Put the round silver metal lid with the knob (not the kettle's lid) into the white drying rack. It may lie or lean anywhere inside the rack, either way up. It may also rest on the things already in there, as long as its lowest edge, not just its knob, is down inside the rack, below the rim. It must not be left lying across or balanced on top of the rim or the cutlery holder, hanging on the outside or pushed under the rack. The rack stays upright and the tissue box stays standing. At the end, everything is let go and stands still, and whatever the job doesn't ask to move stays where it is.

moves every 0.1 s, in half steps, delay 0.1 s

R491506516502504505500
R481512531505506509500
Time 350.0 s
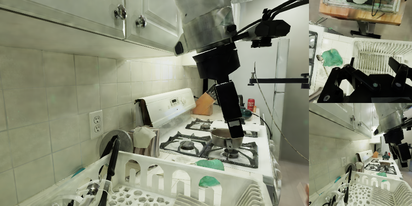C509 R540529334531595503470513405089e630425315

R460528570511514520493
R444542605516520528493
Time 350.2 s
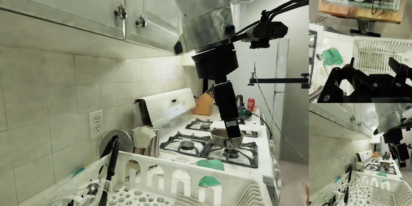C509 R538530335529596503469513406088e630425316

R432552630519524534490
R427558641520526536495
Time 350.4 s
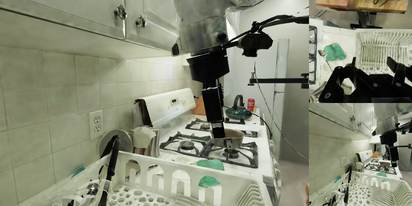C509 R533532343521598506463514408082e629425316

R422556643521524539491
R418554641521522539494
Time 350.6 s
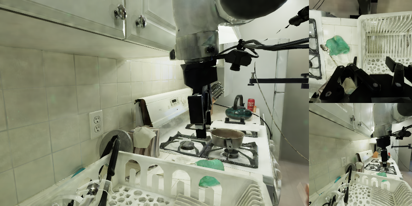C509 R527536354512599510456514411076e626425319

R411550637518518540490
R409546633515514543494
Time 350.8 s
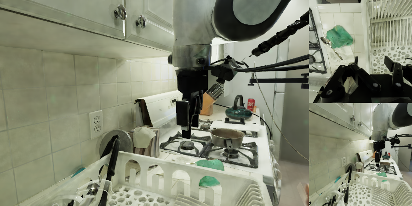C509 R521540364502599514450513414071e623425321

R401542630512508544491
R399538629511504546495
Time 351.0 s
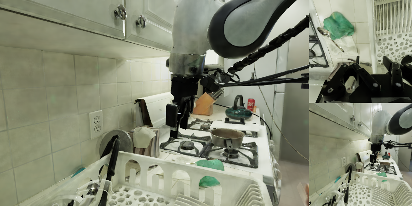C509 R514543374491598518446511416065e619426325

R394530627511500546489
R387524627509496547494
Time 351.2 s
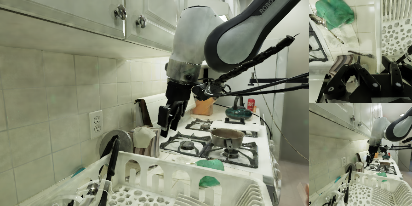C509 R507546383479595521444506417060e614428329

R384518625508490549490
R380514624507488551500
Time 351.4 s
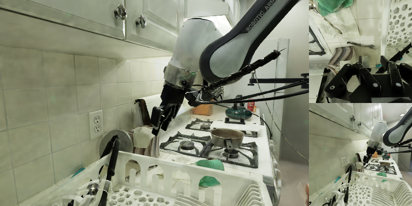C509 R500547391467591523444501417054e609430334

R382506614504488554493
R382500603502486557500
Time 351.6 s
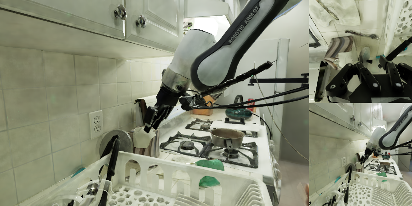C509 R493548400455586524446495416049e605433341

R392492590499488556500
R403484583498490553500
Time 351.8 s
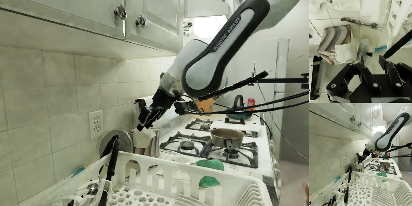C509 R485548406443579522451489414046e603438351

R422484569495492543500
R437484554497494533500
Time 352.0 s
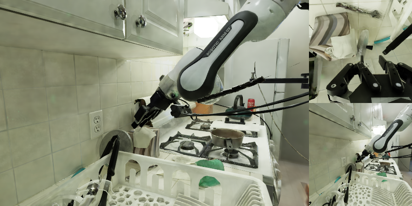C509 R480548411434572521454482413046e604443362

R454488533499494523500
R466490519500496515500
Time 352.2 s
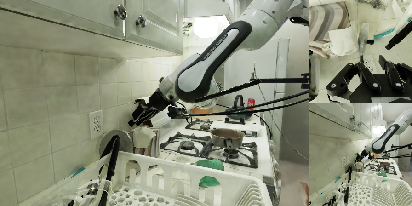C509 R477547415428567519456478413046e606448369

R477490508503496510500
R482490506502496505500
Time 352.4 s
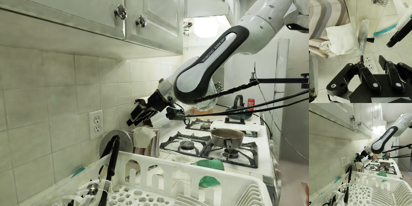C509 R475548416426565518457476413046e606451372

R489490506
R493490508
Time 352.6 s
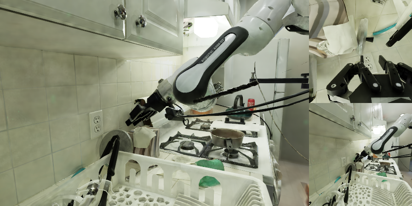C509 R474547416426564518458475413046e606451373

R494494508
R498498506
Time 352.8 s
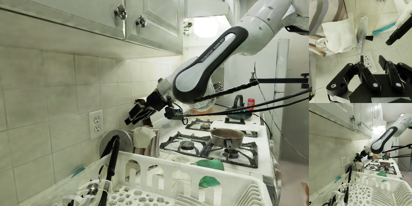C509 R473546416425564518458476412046e606452373

hold
hold
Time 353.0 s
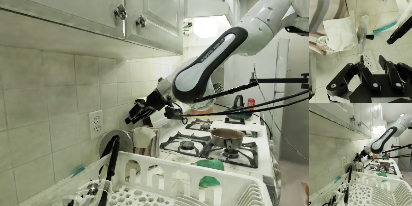C509 R473546417425563518459476412046e607452374

hold
hold
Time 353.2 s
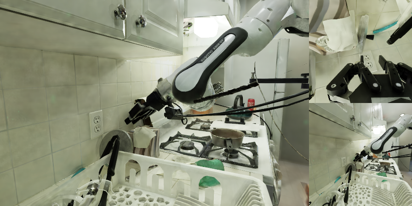C509 R473546417424563518459476412046e607452374

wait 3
R494504510
R485508522499500502500
R467518545497498503500
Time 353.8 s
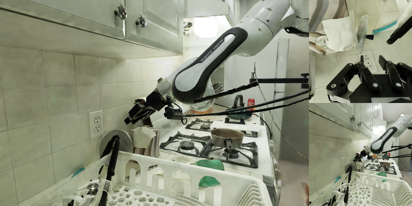C509 R473546417424563518459476412046e607453374

R451526562496498505500
R440540568495496502505
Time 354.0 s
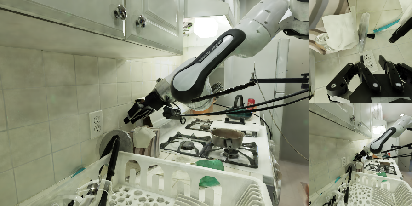C509 R471546420424563517460475412046e606454376

R432548565492496499505
R431556547492494493500
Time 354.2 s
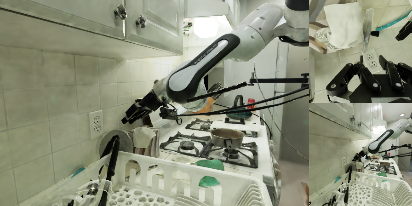C509 R468548424424563515461474412050e605459379

R431560532492494488500
R435558516492494484500
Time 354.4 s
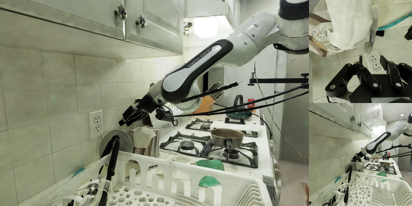C509 R464552428425565512461472412051e603464382

R441552508492494482500
R450544505493496484500
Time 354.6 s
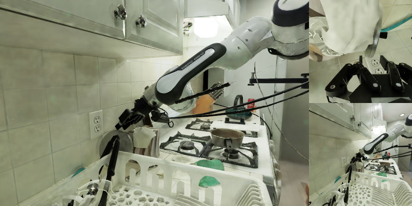C509 R460556428427568509462471412051e599468382

R458536507495498485500
R467528506496502490500
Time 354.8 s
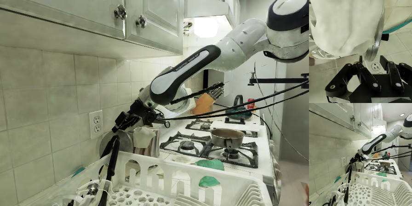C509 R457559428430571506464472411051e596470382

R475524507495502491500
R482516506496504494500
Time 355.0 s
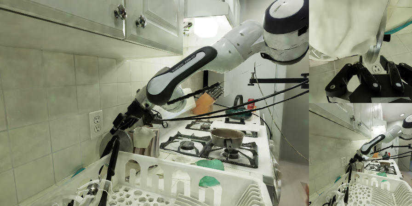C509 R455561428432573505464472411051e593472381

R487512505497504497500
R492508503499504497500
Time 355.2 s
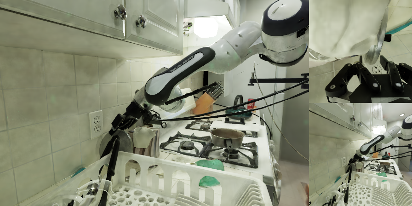C509 R455562429432573504464472411051e592473381

R493508501
R494508500
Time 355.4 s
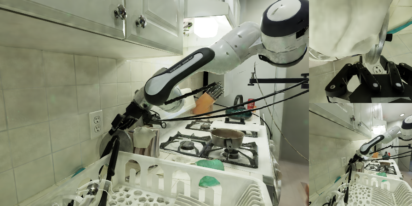C509 R454562429432573504464472411051e592473381

R494508500
R494506500
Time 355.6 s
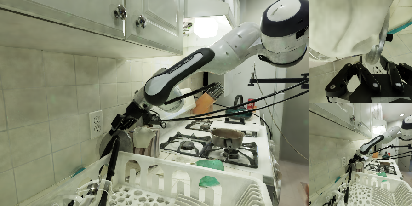C509 R454562429432574505463472411051e592473381

R496504498
hold
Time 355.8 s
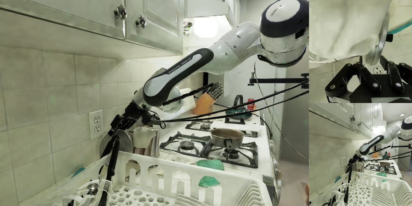C509 R454563429433574505463472411051e591473380

R502500501498502499460
R504500502498502499460
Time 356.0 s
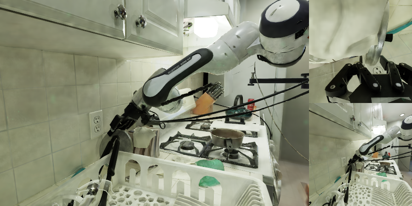C509 R453563429433574505462472412050e590473380

R504500502498502499460
R503498499500500500462
